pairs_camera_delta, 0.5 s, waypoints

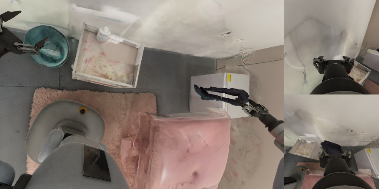R 501 22 767, -32 -62 72, 91 2 42, 80. L -357 -236 513, 46 -72 51, 68 66 31, 103. Camera 1025, 41 3 -91

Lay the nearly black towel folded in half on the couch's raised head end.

R: position x=-15 y=+1 z=+27 rotation rx=-0.3 ry=-0.6 rz=-0.3 grip=-40
